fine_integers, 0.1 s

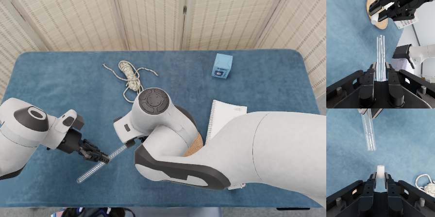R 447 111 114, 5 22 -97, 82 55 16, 18. L 350 220 122, -25 -73 -63, -50 -46 73, 19. Camera 226 0 867, 40 4 -92, 7 -100 -1
44684,11119,11361,-14281,-27091,-3371,1776,34958,22023,12249,21298,-7312,1,1874

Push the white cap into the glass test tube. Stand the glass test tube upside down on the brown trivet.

44048,10173,12722,-12379,-28414,-4222,0,34844,21971,12444,21329,-7343,57,19
